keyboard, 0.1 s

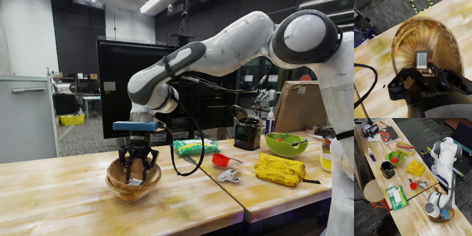R -132 307 546, -4 91 -41, -99 2 14, 53. Camera 352, 0 19 98, 100 -1 0

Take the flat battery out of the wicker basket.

> f2 x1
